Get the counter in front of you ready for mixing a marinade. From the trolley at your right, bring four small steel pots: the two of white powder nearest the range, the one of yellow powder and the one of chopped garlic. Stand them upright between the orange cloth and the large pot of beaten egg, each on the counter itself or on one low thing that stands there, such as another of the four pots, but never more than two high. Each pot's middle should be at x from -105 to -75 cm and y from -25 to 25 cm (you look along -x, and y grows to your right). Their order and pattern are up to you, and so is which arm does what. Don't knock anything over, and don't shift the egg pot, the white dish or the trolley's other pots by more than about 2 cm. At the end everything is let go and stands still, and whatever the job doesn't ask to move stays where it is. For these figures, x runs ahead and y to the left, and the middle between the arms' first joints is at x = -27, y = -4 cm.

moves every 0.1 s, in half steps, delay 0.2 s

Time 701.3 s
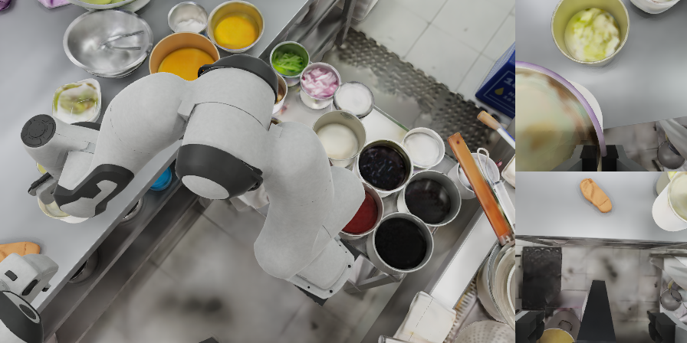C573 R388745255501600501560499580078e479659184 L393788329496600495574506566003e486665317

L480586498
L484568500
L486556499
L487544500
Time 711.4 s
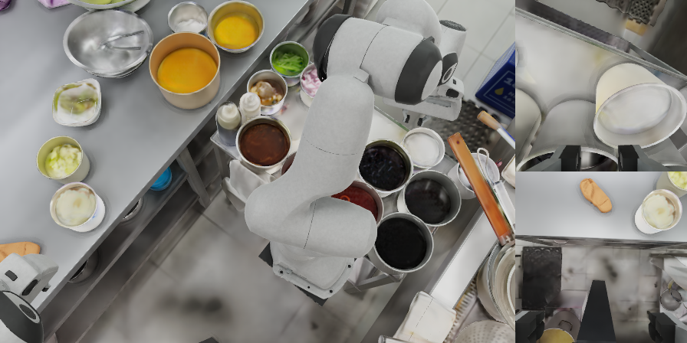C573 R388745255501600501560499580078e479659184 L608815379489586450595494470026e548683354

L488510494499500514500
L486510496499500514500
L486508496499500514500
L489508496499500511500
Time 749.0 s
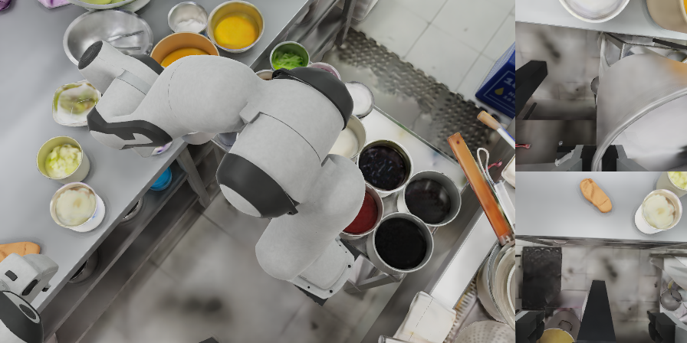C573 R388745255501600501560499580078e479659184 L448768352547587484548491587003e506654306

L399500471496460498498
L398500469496460498498
L398500469496462498498
L398504469493462498498
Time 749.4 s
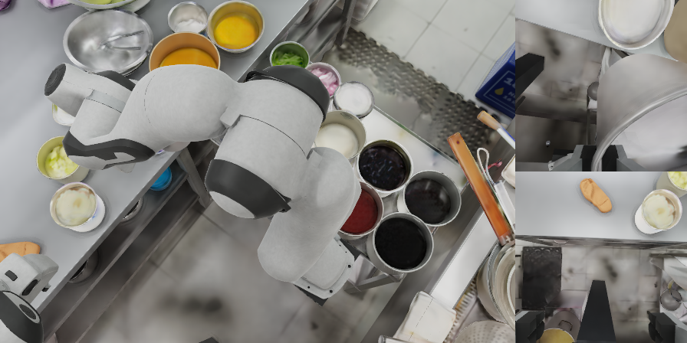C573 R388745255501600501560499580078e479659184 L435768346549587494530490595003e500656307

L397508468493462498498
L398512469495462497498
L399526471495462497498
L402540471495464497498
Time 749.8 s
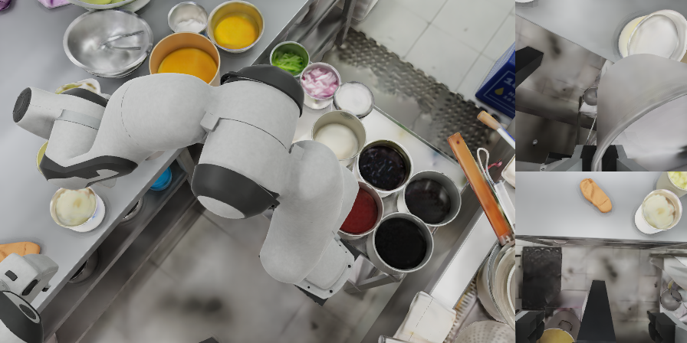C573 R388745255501600501560499580078e479659184 L423769340550587502513490599003e493659308

L405550472495466497498
L417568477493472498498
L428582484494476499498
L436592488493478501498
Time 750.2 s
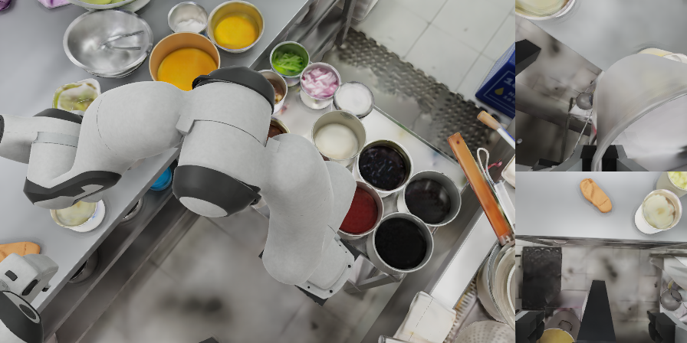C573 R388745255501600501560499580078e479659184 L413774335550586510499489599003e485663310

L448598493494484502498
L456602497494488502498
L466600499496492501498
L471592503
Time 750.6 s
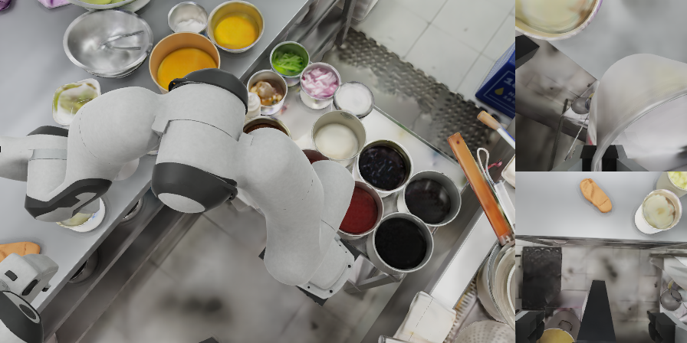C573 R388745255501600501560499580078e479659184 L408789333550586513490491599003e476670313

L475576505
L477564503
L477552503
L478544502
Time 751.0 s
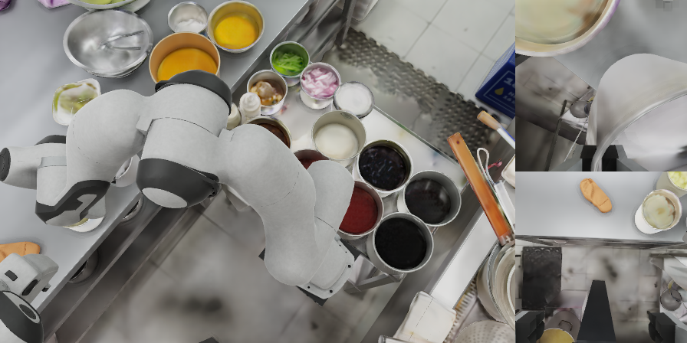C573 R388745255501600501560499580078e479659184 L407800333551585512489492599003e471675316

L478536502
L480532504
L481530502
L481530502
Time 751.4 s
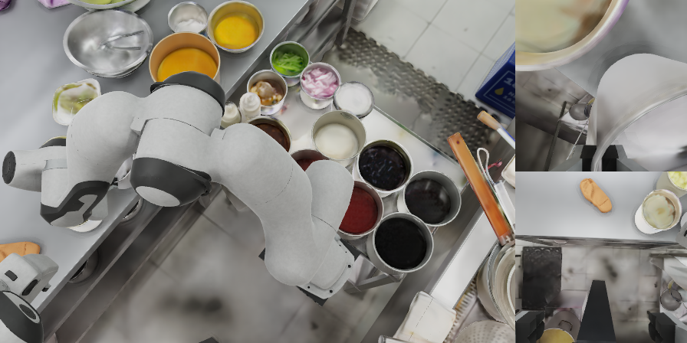C573 R388745255501600501560499580078e479659184 L407804333551585512488492599003e468678317

L481526502
L483526501
L483526501
L483522501
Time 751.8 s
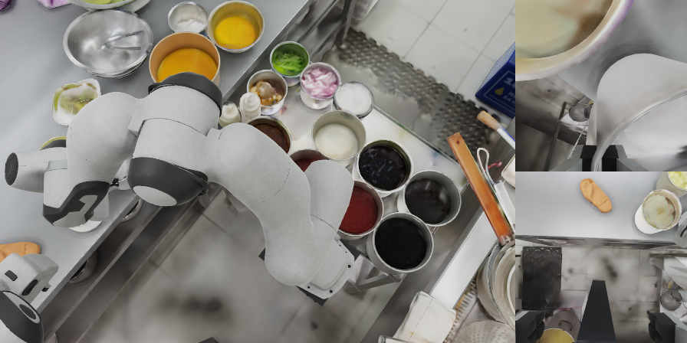C573 R388745255501600501560499580078e479659184 L407806334551585512488492599003e467679317

L483518501
L481514502
L481510502
L486508501
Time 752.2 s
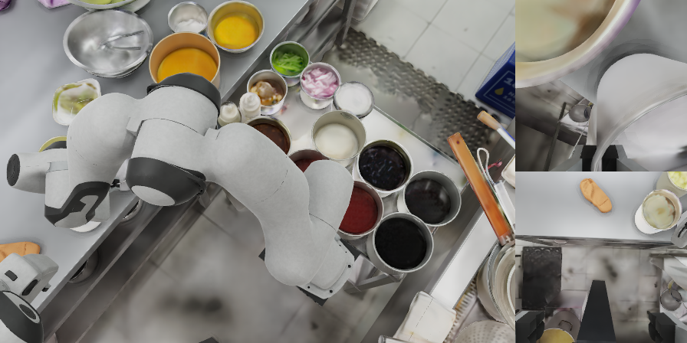C573 R388745255501600501560499580078e479659184 L407808334551585512489492599003e466680317

L490506500
L494504499
hold
hold
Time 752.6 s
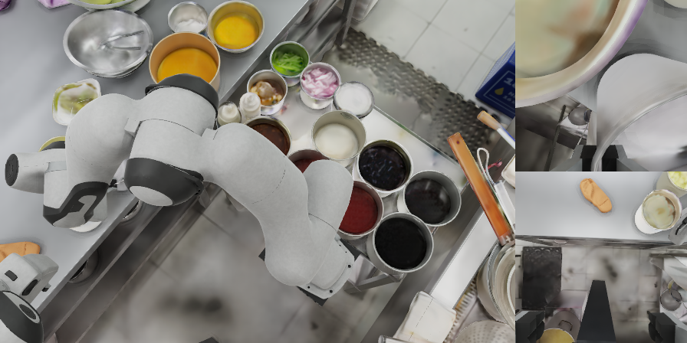C573 R388745255501600501560499580078e479659184 L405809334549586512489492599003e466681317

hold
hold
L503492500500500500529
L503486500500500500529
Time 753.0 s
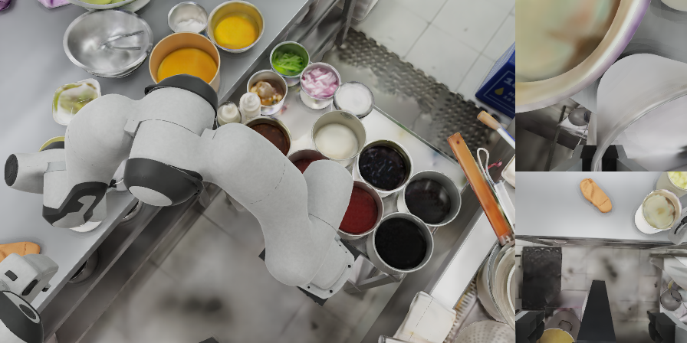C573 R388745255501600501560499580078e479659184 L404809334549586512489492599005e465681317

L503480500498500501524
L506476498
L510456497493500498500
L512438496492500496500
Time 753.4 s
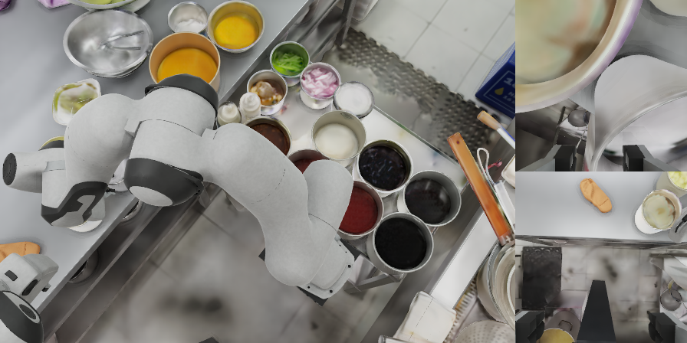C573 R388745255501600501560499580078e479659184 L403807334548587513489491599032e466680317

L515420493489500496500
L515410490485500497500
L516406487483498495500
L518408488482498497500
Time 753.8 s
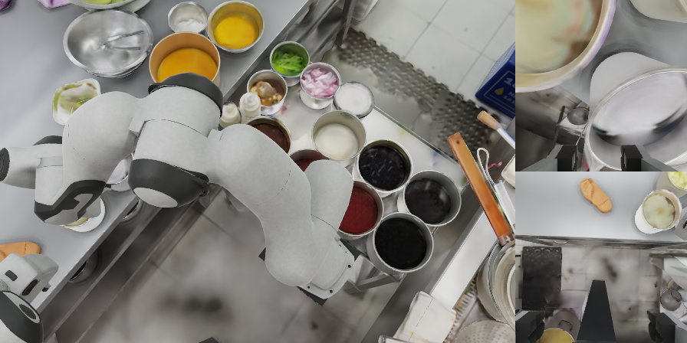C573 R388745255501600501560499580078e479659184 L402797335548587512490491599030e470676315

L518424488482498497500
L517438489483498495500
L517462489486498496500
L517482489487498497500
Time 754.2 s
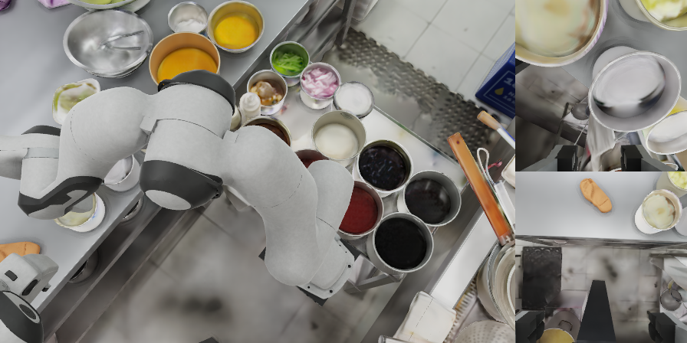C573 R388745255501600501560499580078e479659184 L403785335549587510490494599030e474672314

L516494487487498497500
L516500487487498497500
L516500487487500497500
L517500489489500496500
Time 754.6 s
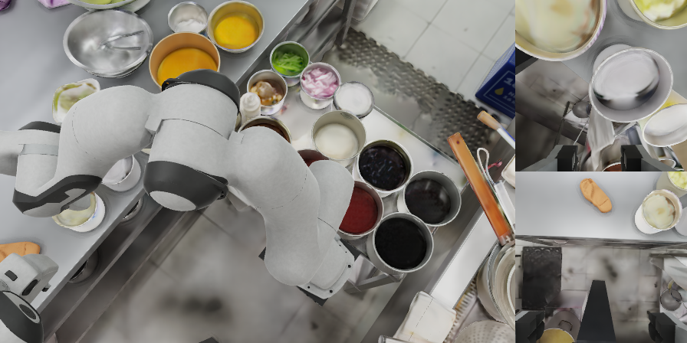C573 R388745255501600501560499580078e479659184 L403784335549587509489495599030e475671314

L515500490490500498500
L513500494493498498500
L507498497
L506496498
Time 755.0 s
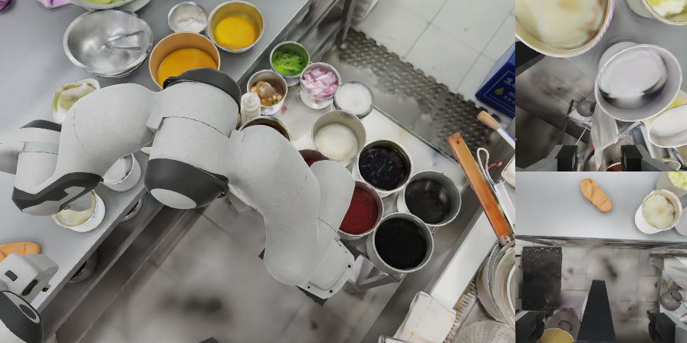C573 R388745255501600501560499580078e479659184 L404784334550587505489500599030e476671314

L502496499
hold
hold
hold
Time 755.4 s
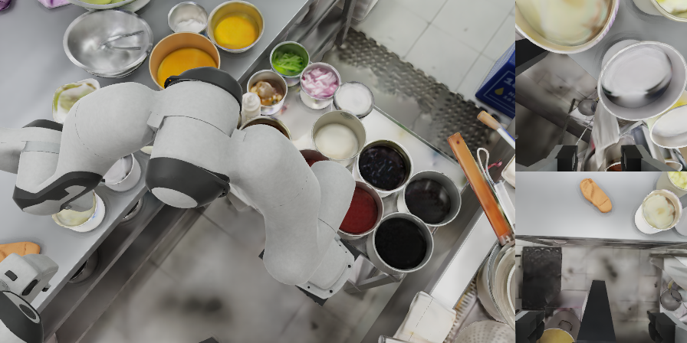C573 R388745255501600501560499580078e479659184 L405784333550587505489501599030e476670314

hold
hold
hold
hold
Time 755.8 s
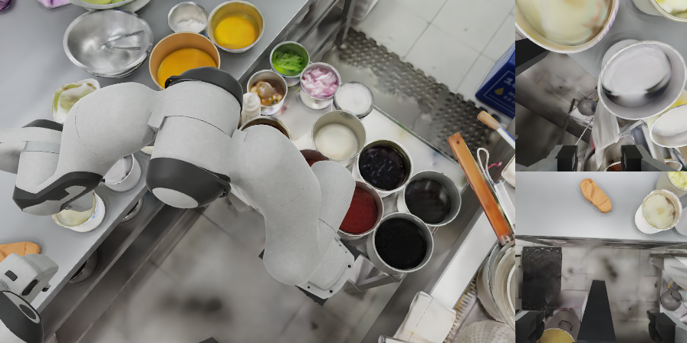C573 R388745255501600501560499580078e479659184 L405784333550587505489501599030e476670314

hold
hold
hold
hold
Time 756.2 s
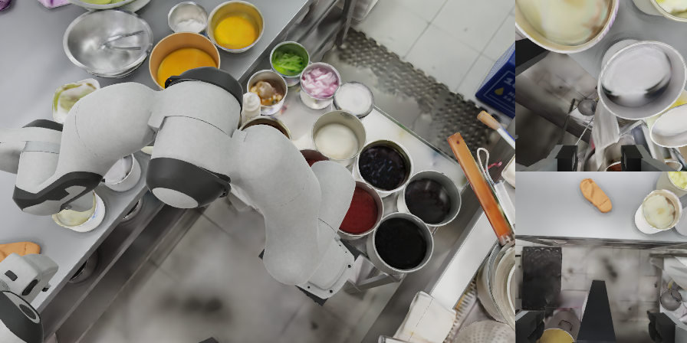C573 R388745255501600501560499580078e479659184 L405784333550587505489501599030e476670314

hold
hold
hold
hold
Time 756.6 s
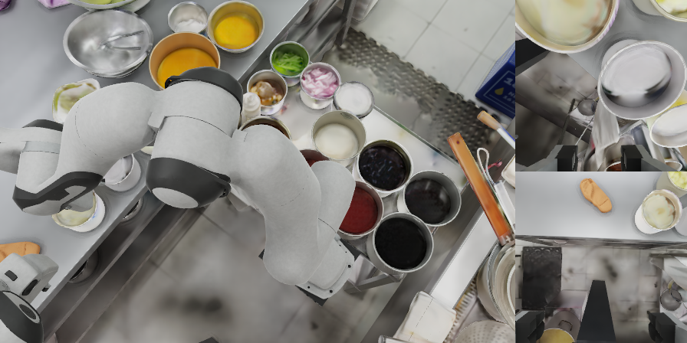C573 R388745255501600501560499580078e479659184 L405784333550587505489501599030e476670314

done
